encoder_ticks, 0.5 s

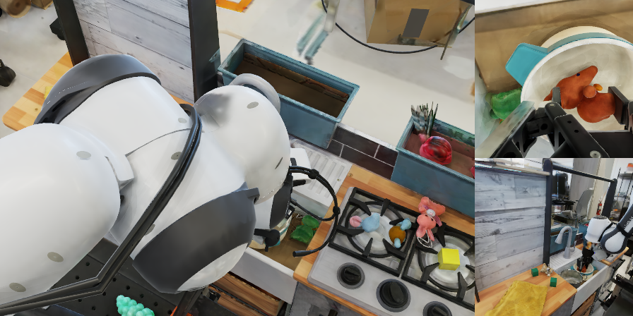R joints -25 74 13 -92 -48 166 30, 602 -78 -47, 9 0 -100, 7 100 0, 53. Camera 138 -318 949, 46 30 -83, 54 -84 0
1766,2886,2191,1006,1497,3933,2385,53

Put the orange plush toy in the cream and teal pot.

1767,2880,2190,996,1496,3934,2390,14
